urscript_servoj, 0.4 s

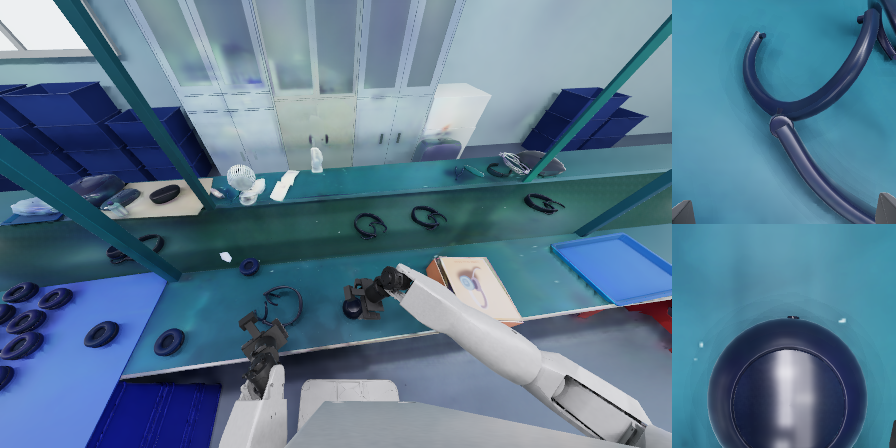R joints -17 -38 50 110 19 -38 67, 385 -15 66, -6 46 -89, 99 13 -1, 89. L joints -42 -1 1 -132 37 34 -46, 294 297 77, 55 36 -75, 62 -78 8, 71. Torso joints -240. Base. Camera 160 62 775, 65 1 -76, 0 -100 -1
servoj([-0.2886, -0.6574, 0.8779, 1.9154, 0.3248, -0.6693, 1.1632]) # right
rq_move(2) # right
servoj([-0.7404, -0.0105, 0.0208, -2.2988, 0.6503, 0.5994, -0.8061]) # left
rq_move(53) # left
set_torso([-0.240])
set_base([0.000, 0.000, 0.0000])

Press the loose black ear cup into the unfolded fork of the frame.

servoj([-0.2911, -0.6541, 0.8769, 1.9157, 0.3248, -0.6692, 1.1610]) # right
servoj([-0.7278, -0.0111, 0.0292, -2.2873, 0.6465, 0.5953, -0.8021]) # left
rq_move(52) # left
